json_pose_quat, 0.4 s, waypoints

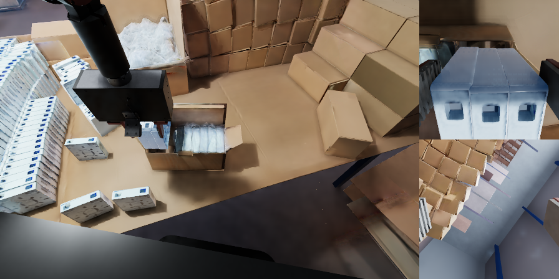R 434 -444 467, 77 63 -11, -27 47 84, 70. L 371 194 189, 13 2 -99, -16 99 0, 59. Base. Head 10 52. Camera 105 9 539, 61 9 -79, 16 -99 1
{"right": {"position": [0.434, -0.444, 0.467], "rotation": [0.444, 0.121, 0.734, 0.500], "gripper": 0.070}, "left": {"position": [0.371, 0.194, 0.189], "rotation": [0.065, -0.082, 0.995, 0.003], "gripper": 0.059}, "base": [0.000, 0.000, 0.000], "head": [0.173, 0.908]}

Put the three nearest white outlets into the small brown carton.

{"right": {"position": [0.434, -0.444, 0.466], "rotation": [0.445, 0.121, 0.733, 0.500]}, "left": {"position": [0.372, 0.190, 0.184], "rotation": [0.063, -0.082, 0.995, 0.003], "gripper": 0.019}, "head": [0.173, 0.906]}
